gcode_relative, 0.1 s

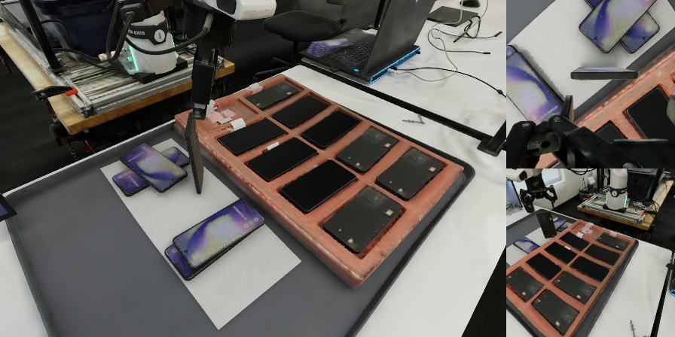R 496 -209 196, -15 -14 -98, -70 71 0, 88. Camera 858 -480 466, -47 54 -69, 74 67 2

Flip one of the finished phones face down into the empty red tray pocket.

G91 G1 X2.1 Y2.1 Z-5.8 A-2.7 B3.1 C-0.1 S87.6
